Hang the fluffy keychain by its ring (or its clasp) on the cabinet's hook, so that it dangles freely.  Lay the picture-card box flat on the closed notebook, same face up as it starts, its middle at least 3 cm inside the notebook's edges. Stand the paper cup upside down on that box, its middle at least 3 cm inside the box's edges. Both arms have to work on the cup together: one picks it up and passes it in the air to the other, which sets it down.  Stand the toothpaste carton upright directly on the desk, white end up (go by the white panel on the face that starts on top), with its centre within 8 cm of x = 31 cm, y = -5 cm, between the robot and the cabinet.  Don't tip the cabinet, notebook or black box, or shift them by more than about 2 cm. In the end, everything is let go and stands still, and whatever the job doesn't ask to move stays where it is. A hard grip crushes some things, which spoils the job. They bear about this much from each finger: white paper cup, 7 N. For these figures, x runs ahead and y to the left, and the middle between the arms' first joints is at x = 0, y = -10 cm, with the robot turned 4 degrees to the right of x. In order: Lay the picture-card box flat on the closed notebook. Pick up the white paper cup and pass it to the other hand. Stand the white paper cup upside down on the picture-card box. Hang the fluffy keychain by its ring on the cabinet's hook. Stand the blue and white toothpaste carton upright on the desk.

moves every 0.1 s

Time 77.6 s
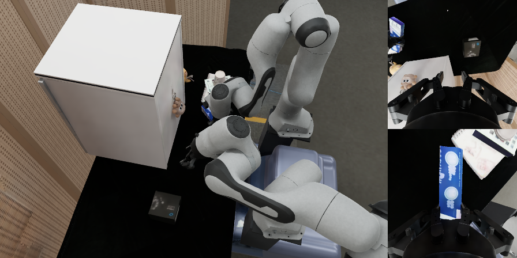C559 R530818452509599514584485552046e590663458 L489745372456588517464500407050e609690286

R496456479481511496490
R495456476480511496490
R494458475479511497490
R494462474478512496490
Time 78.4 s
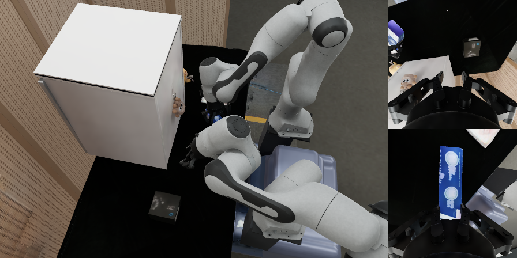C559 R526800439518593468595492529046e602661457 L489745372456588517464500407050e609690286

R493468468475512499490
R493469467475512500490
R494471466475512501490
R494472466475512502490
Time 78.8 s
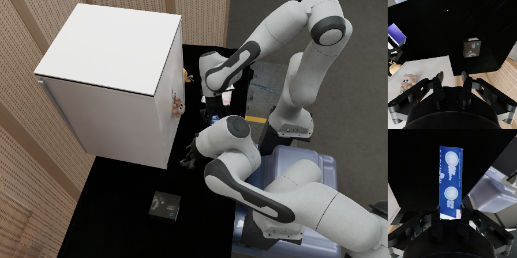C559 R524794432514583445599494516046e602661458 L489745372456588517464500407050e609690286

R493473466475512503490
R493475466475513504490
R494478466476513504490
R496482467476513505490
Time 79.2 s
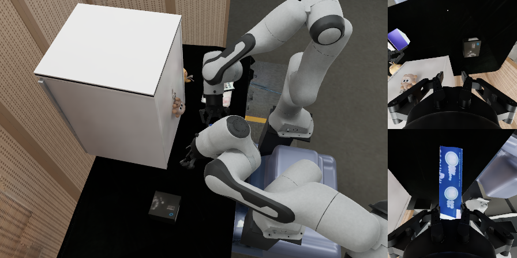C559 R521788423503568427600498502046e602661459 L489745372456588517464500407050e609690286

R498485467476513505490
R498487468476514505490
R497489468476514506490
R495490469476514506490
